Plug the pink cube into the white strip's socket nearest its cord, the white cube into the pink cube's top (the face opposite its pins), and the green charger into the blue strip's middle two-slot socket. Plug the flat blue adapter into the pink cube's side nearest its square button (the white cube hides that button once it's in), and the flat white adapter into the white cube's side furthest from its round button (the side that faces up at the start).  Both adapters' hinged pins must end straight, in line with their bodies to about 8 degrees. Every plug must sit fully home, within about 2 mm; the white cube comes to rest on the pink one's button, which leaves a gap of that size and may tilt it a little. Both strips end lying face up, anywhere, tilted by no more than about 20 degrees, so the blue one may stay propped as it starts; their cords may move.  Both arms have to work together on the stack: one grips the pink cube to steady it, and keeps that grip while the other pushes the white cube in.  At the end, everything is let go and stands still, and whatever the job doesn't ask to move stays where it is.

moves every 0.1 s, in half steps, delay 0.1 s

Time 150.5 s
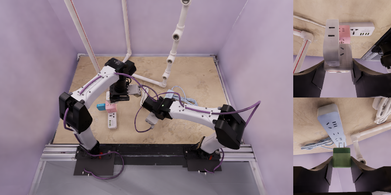C561 R525689344516580558418478553041 L448675343481598500511502401057

R520514500512486462490 L477498493493496514490
R518514501511488467490 L486498493495498509490
R516512497509488470490 L496498495
R517510495508492474490
R517504495506494478490
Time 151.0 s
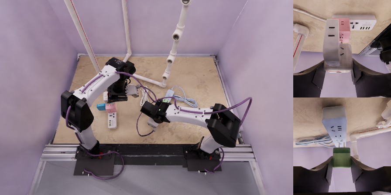C561 R525692345520575563414483547041 L445675342474597497513500401057

R517502495504496481490
R518502492503496481490
R520502491502496479490
R518504492501496482490
R516502493500498485490
